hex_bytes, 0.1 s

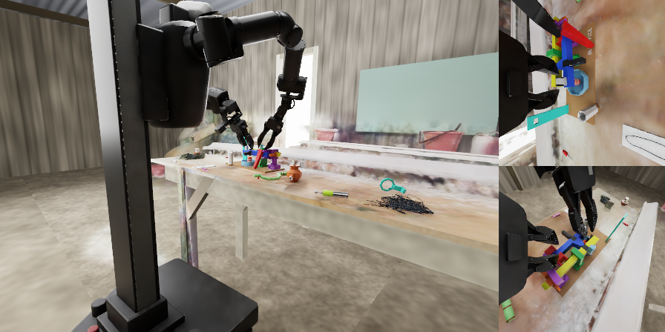R 65 140 1290, -42 86 28, 89 46 -7, 24. L -1 150 1397, 41 85 32, -64 1 77, 38. Camera 258, 0 18 98, 100 0 0

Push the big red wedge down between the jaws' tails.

8037F77E97FA7AC74FB7A800800800800800800941
